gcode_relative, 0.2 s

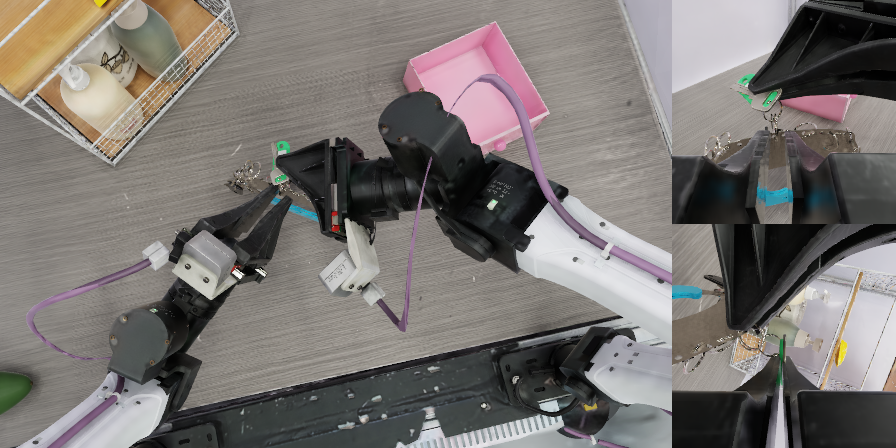R 314 26 220, 18 89 -42, 11 41 91, 4. L 287 48 195, 64 -75 17, -76 -65 0, 11. Camera 141 5 764, 18 -4 -98, -22 -98 0

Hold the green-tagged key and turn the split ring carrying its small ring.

T1 G91 G1 X0.0 Y0.0 Z0.0 A0.0 B0.0 C0.0 S0.0
T2 G91 G1 X0.0 Y0.0 Z0.0 A0.0 B0.0 C0.0 S11.0
